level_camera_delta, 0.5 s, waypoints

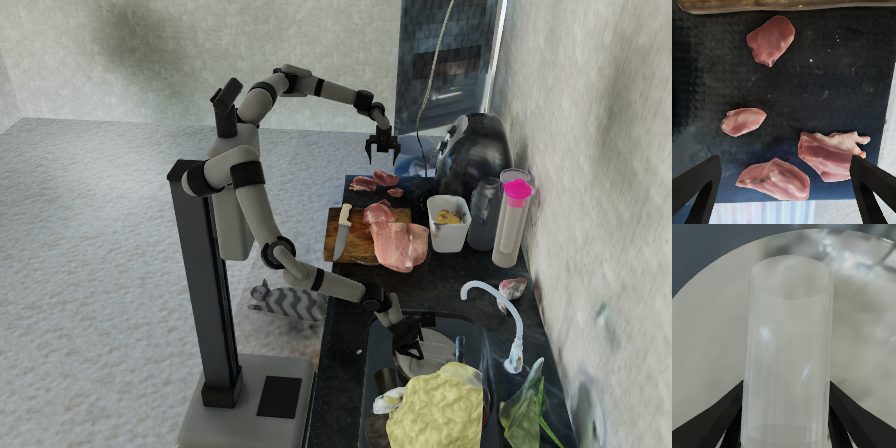R 244 1270 1207, 61 78 -10, -16 0 -99, 49. L 169 1035 1916, -1 99 -13, -100 0 10, 80. Camera 1339, 0 56 83, 100 0 0

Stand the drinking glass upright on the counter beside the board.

R473405508505481493456 L486478436452500505499
